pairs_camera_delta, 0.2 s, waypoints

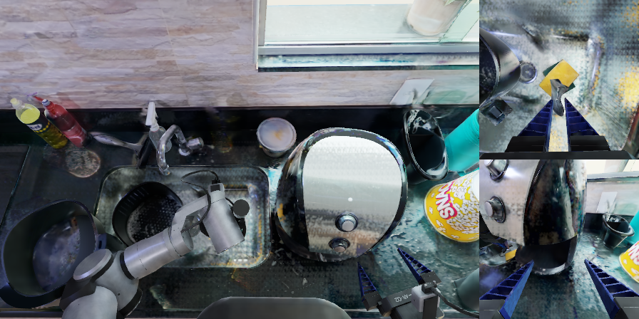R 327 231 700, -28 -71 65, 96 -28 10, 103. L -46 200 915, -1 21 98, 99 -15 4, 25. Camera 1027, -3 -45 -89

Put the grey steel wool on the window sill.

L: position x=+1 y=-4 z=-16 rotation rx=+0.0 ry=+0.2 rz=-0.1 grip=-25
